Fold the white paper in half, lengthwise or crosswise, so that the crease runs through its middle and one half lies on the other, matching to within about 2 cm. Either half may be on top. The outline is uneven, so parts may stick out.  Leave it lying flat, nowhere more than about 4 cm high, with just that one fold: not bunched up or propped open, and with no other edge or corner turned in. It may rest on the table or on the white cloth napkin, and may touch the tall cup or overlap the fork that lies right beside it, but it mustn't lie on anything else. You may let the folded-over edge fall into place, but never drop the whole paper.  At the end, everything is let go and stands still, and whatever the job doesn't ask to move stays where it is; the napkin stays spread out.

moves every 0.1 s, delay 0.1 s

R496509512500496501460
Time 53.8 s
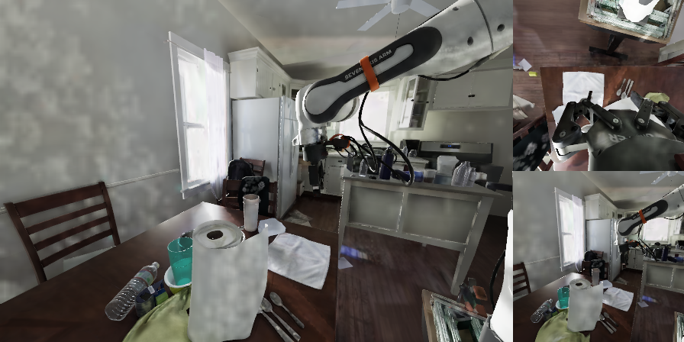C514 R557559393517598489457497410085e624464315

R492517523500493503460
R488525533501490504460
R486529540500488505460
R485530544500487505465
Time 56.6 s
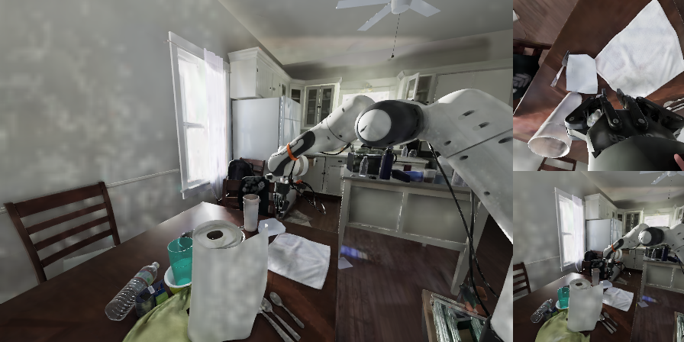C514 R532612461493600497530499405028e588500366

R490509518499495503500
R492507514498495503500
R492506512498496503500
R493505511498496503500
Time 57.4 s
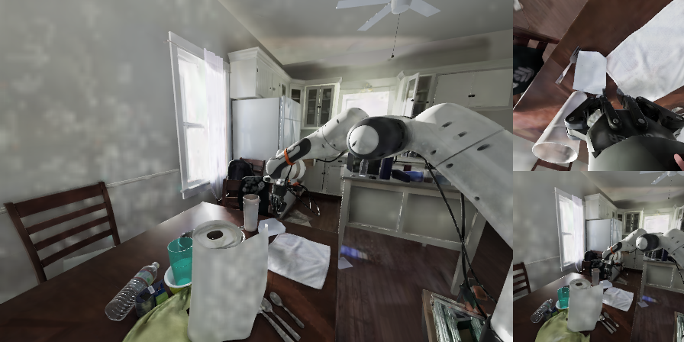C514 R529616468490600498536501407028e587508371

R497500502497498502500
R497499502497498502500
R498499501498498502500
R498499501498498502500
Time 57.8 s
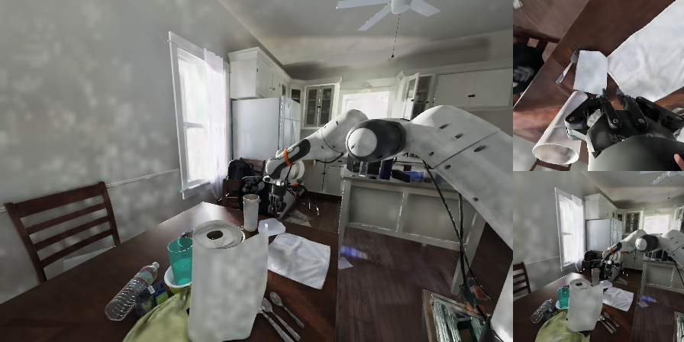C514 R528617468490599497537501407028e587509372

hold
hold
hold
hold
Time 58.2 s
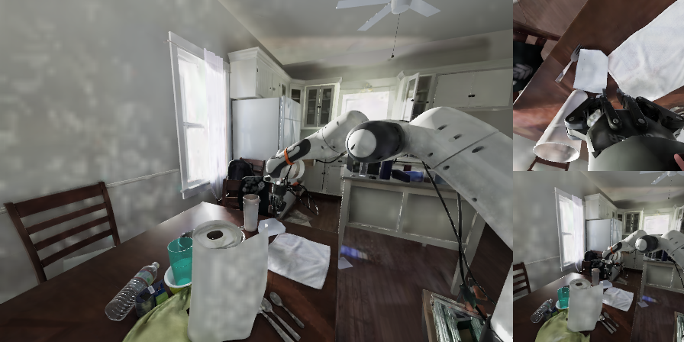C514 R528616469489599495539500408028e588510372

hold
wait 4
R500514499
R500529498
R499542497
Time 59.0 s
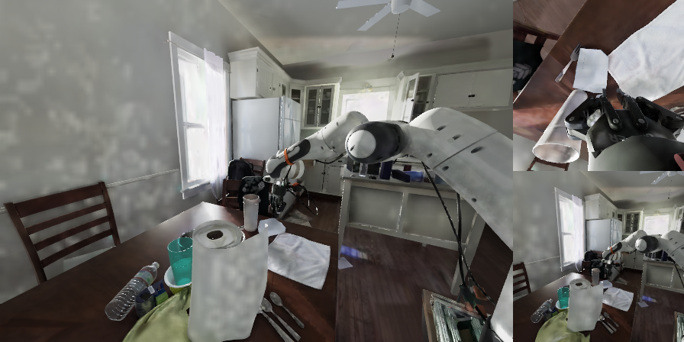C514 R528618468489599495539499408028e588511373

R498549499
R497547501
R497540503
R496532504
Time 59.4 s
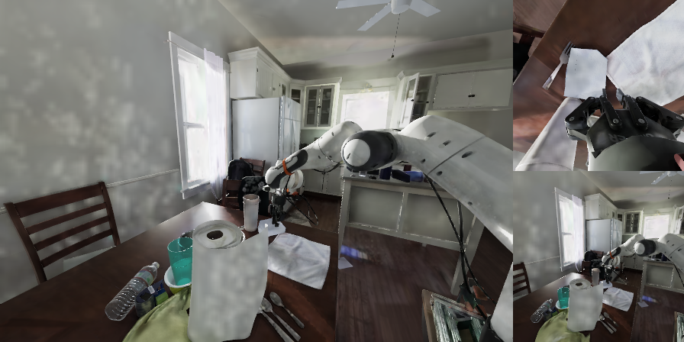C514 R529631466490599493539497408028e586516375

R496523505503501501500
R496518506503501501500
R496514506503500501500
R496512507503500501500
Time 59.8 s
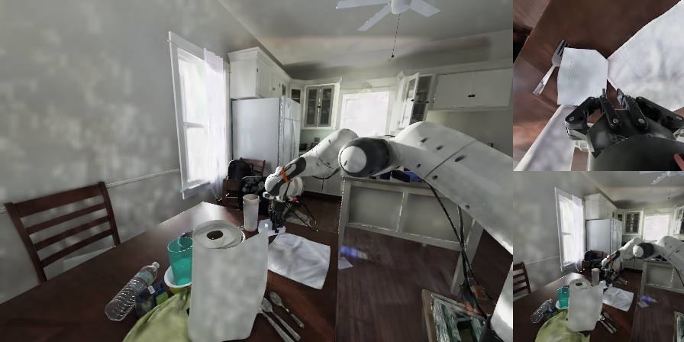C514 R529638466490599493539497408028e586521376

R496512506503500501500
R496512506503500501500
R496512506503500501500
R497512506
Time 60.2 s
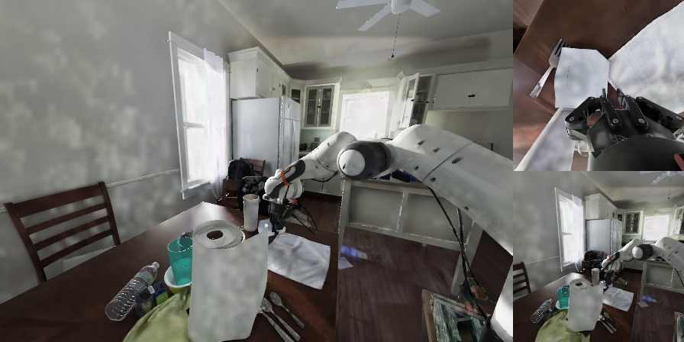C514 R528642466490599493539497408028e585523376

R497509506
R497506506
R497503506
R497501506
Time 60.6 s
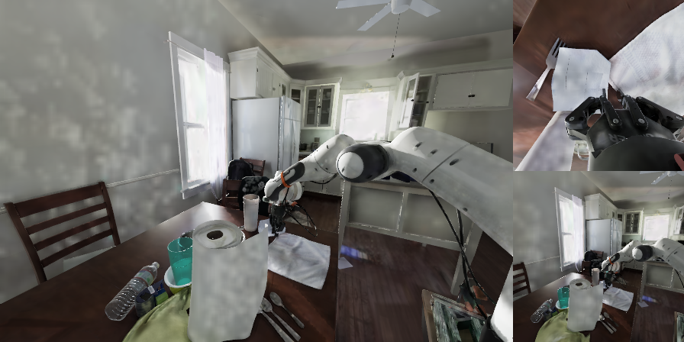C514 R528644466490599493539498408028e585525377

R498501504
R499501502
hold
hold
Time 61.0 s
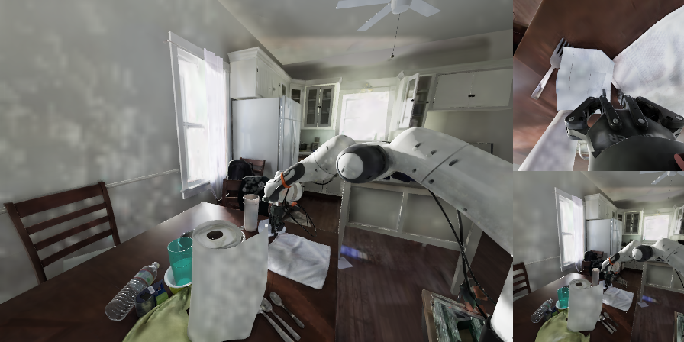C514 R528644467489599495539500408028e585525377

hold
hold
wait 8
R500500499499500500472
R500500499499500500472
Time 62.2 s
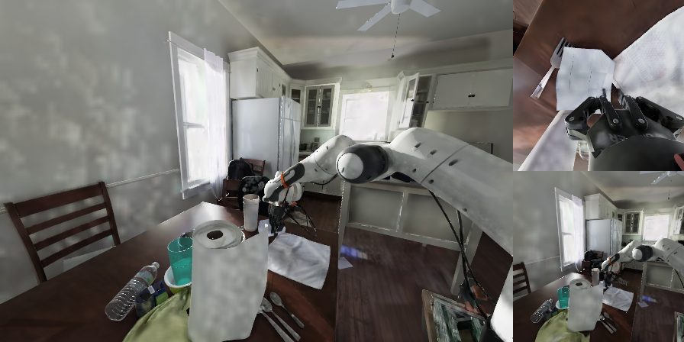C514 R527644468489599496539500408027e585525377

R500500499499500500474
R501500499499500500485
R501500499499500500491
R501500499499500500491
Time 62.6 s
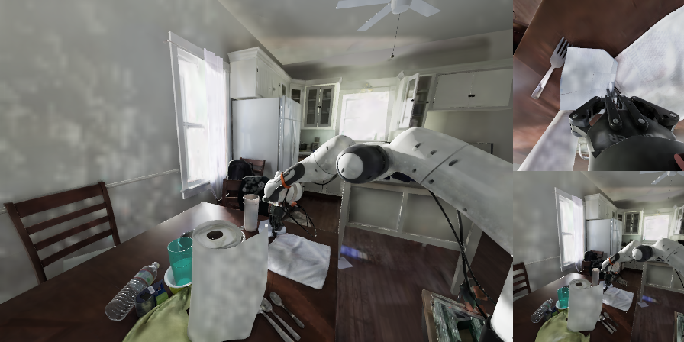C514 R527644467489599496539500408009e585525377

R501500499499500500491
hold
hold
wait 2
R503484500
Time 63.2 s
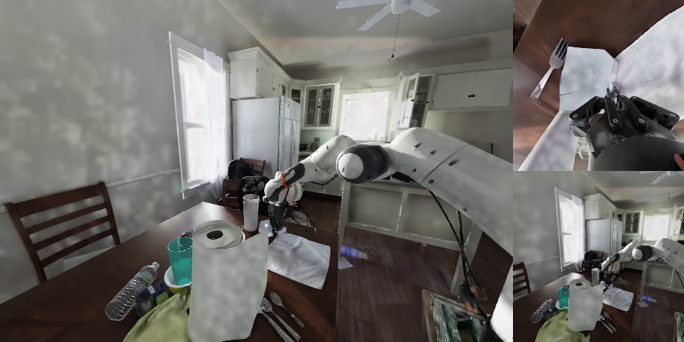C514 R528644467489599495539500408009e585525377

R507469499
R510446497
R513428493
R515422487
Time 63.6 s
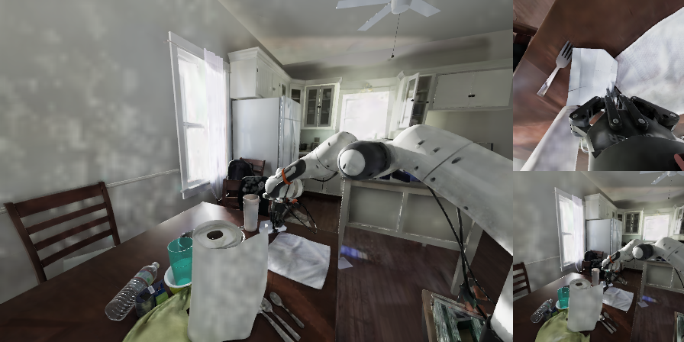C514 R528637469488599495539500408009e586521376

R516422482
R515433478
R514444477
R513465480
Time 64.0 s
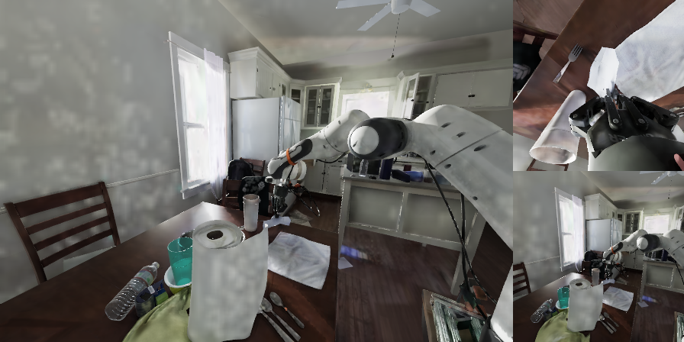C514 R530616467487599495539500408009e589508372

R511482485
R510494489
R508500492
R507500494
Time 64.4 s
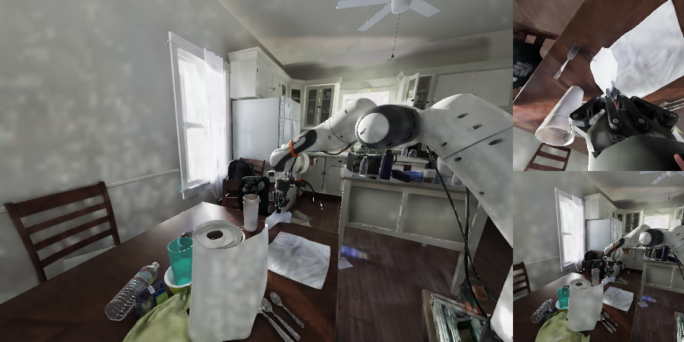C514 R531609464487599494539499408009e591501369

R506498496
R504496497
R503496499
R502497500
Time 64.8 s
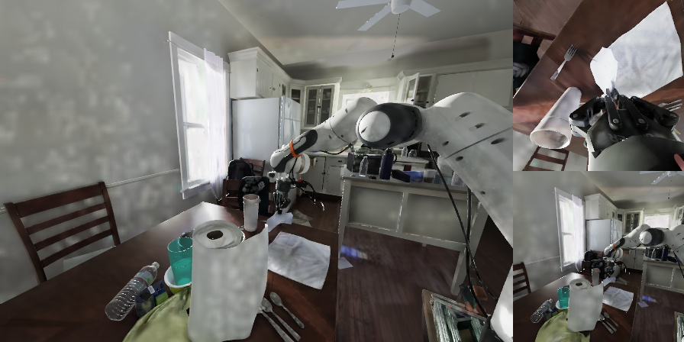C514 R532610462488599493540498408009e591500368

R501499502
R500501503
R500502503
R499502502
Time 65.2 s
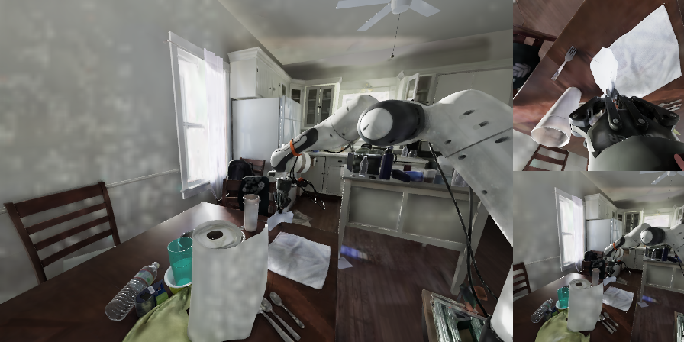C514 R533609462489599494539499408009e592499367

R499502502
R499501502
R499501502
R499501502
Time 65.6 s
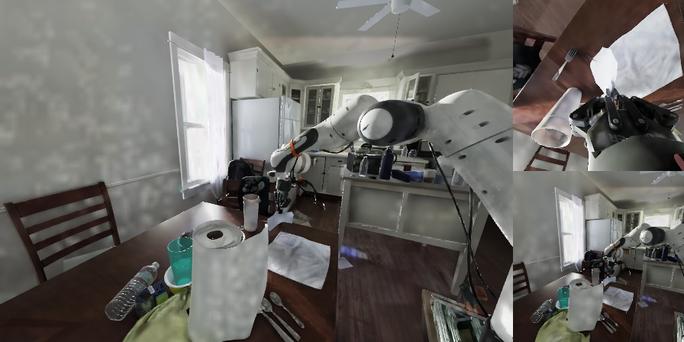C514 R533609462489599495539499408009e591500368

R499501502
R499501502
R497513509
R496525516
R494534525
R492539532
R490541538502500501491
R490541541504500502491
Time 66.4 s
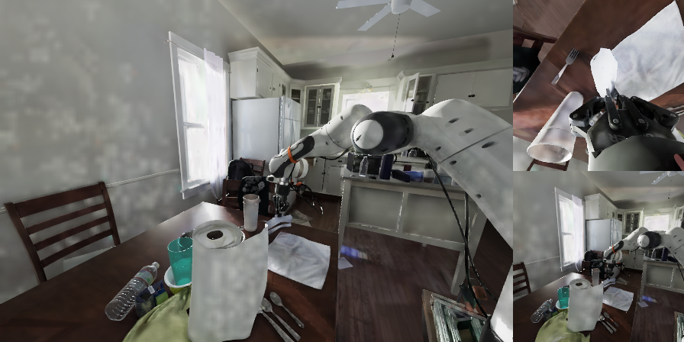C514 R532617466490599495538499408009e590506371

R492531533504500502491
R492530532505500502491
R492530531505499502491
R493522525504499502491
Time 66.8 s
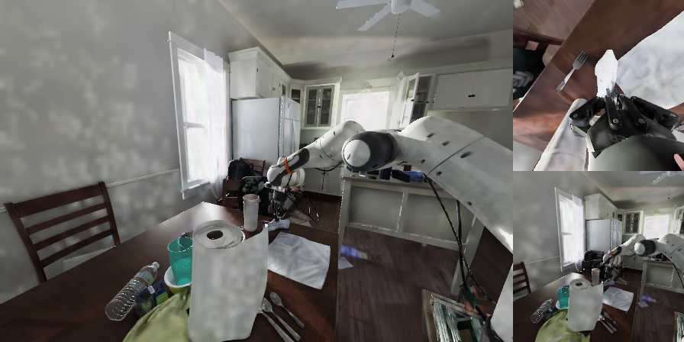C514 R530627474489599499538503407009e588517376

R495524518504499502491
R497525511503499502491
R499519508502499502491
R500518502
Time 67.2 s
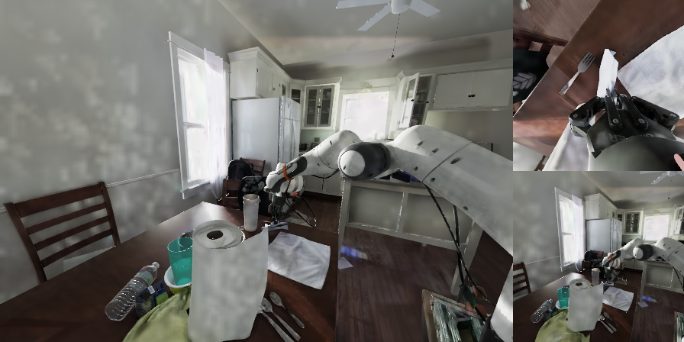C514 R529634478488599503538507408009e587523377

R500515498
R500514496
R500513494
R499512492
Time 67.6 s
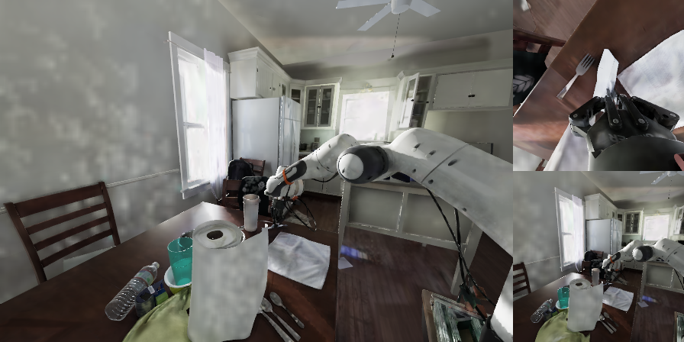C514 R530638478488599504537508408009e586525378

R499511492
R500510491
R500509491
R500508491
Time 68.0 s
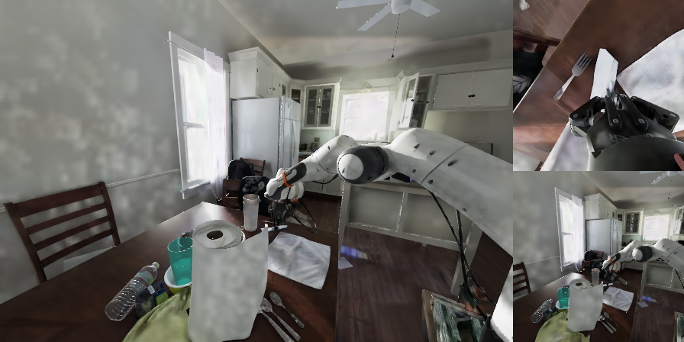C514 R530641477488599504537508408009e586526378

R500506492
R500503494
R499501495
R499500495
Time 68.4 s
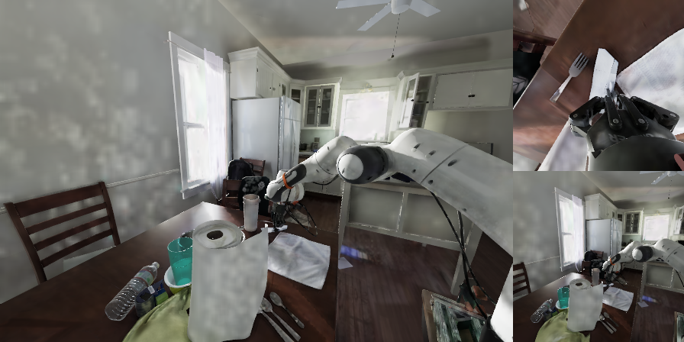C514 R530643476488599505537509408009e586526378

R499500495
R499500495
R500500495
R500500496
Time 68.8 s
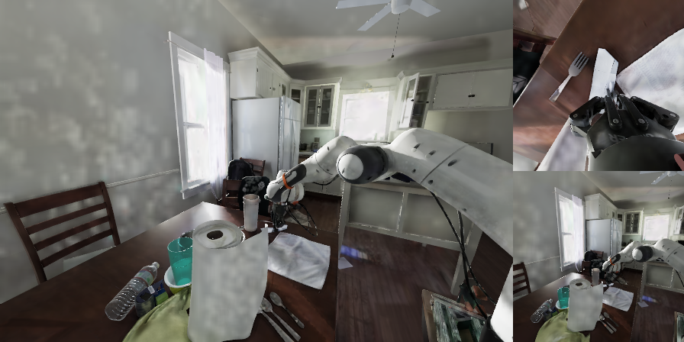C514 R530643475488599505538509408009e586526378

R501499497
R501499498
R501499499
hold
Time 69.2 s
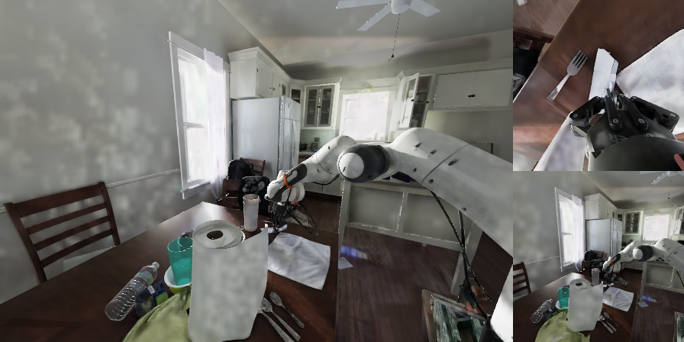C514 R530643475487599504539508408009e587525378

hold
hold
hold
hold
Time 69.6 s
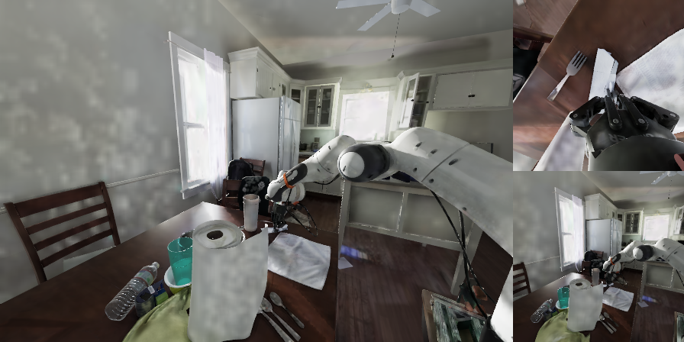C514 R530643474487599503539508408009e587525378

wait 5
R500499500500500500514
R500499500500500500513
R500500500500500500513
R500500500500500500505
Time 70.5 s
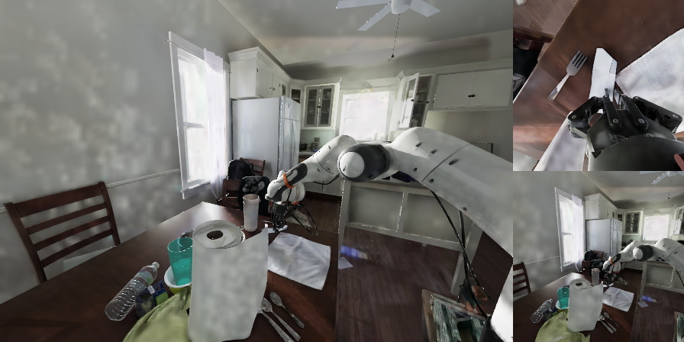C514 R530643474487599503538508408020e587525378

hold
hold
hold
hold
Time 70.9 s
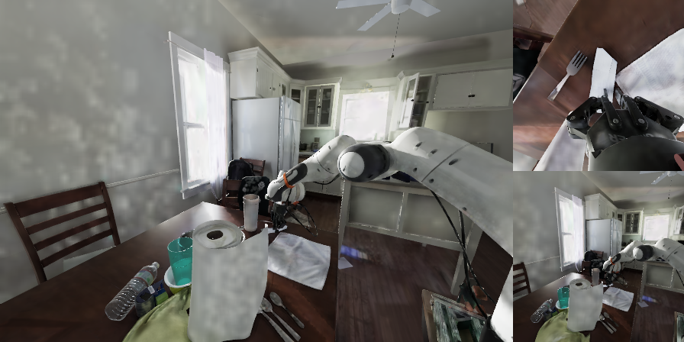C514 R530643474487599503538508408022e587525378

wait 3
R500490499500500500506
R501480497500500500506
R502459491500500500528
R504442483500500499523
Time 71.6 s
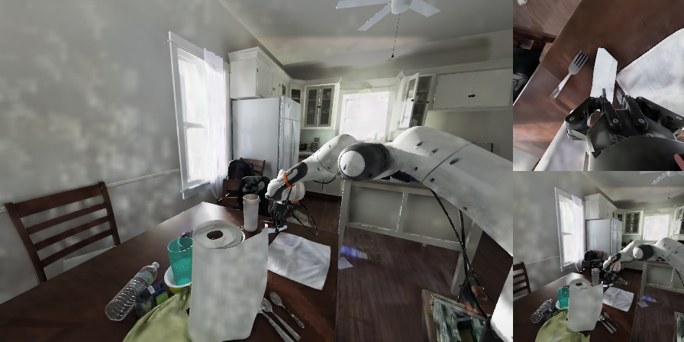C514 R530640475486599504538509408029e587522377

R507430473499500499540
R509424464498500499540
R510445466498500498536
R510468472497501498527
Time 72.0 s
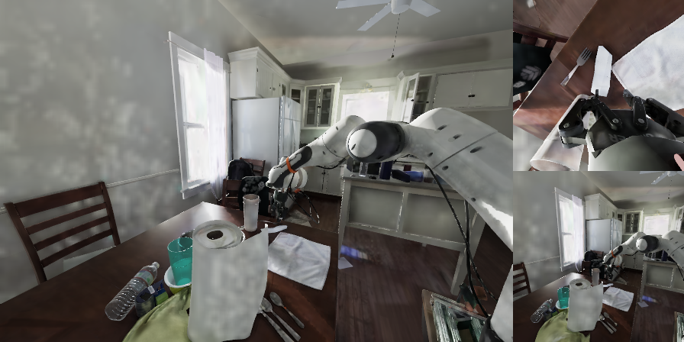C514 R529622472485599506539511409063e589509373

R509489480497501497518
R508502487498501497508
R505505492498501497500
R503503495
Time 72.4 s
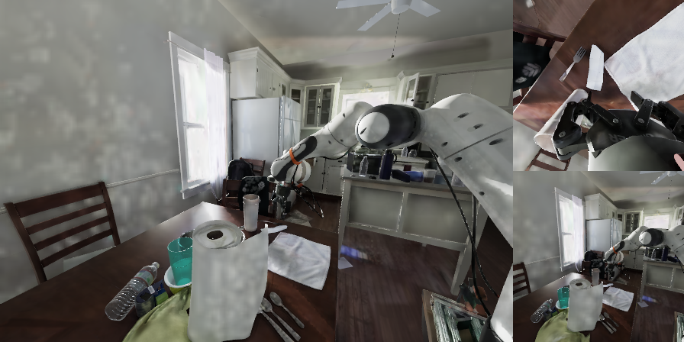C514 R531616467485599504539510409085e591501369

R502500498
R501498500
R501498501
R501498501
